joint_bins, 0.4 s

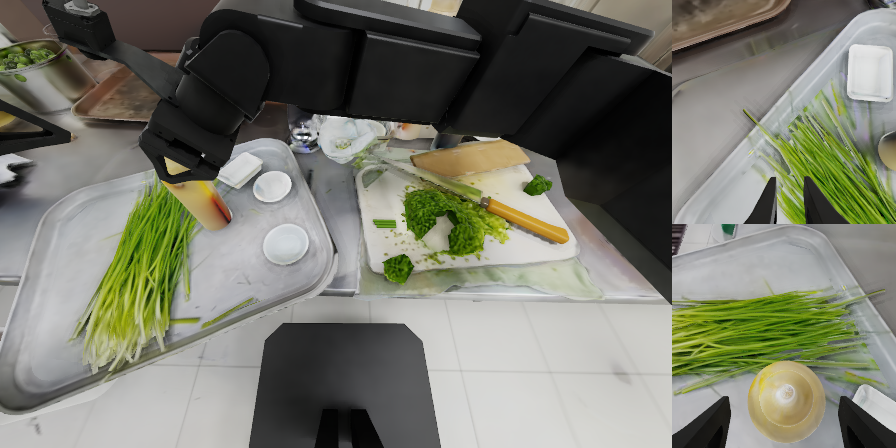R joints -80 2 81 -101 -82 -5 52, 425 227 150, -5 75 -66, 100 4 -2, 61. L joints 114 -98 -106 119 91 -4 -57, 456 395 162, 60 -27 -75, -43 -90 -1, 15. Torso joints 120. Base. Camera 218 27 340, 50 0 -86, 0 -100 0

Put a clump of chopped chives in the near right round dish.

119 145 123 109 116 126 144 175 128 128 128 128 128 128 128 42 128 128 128 128
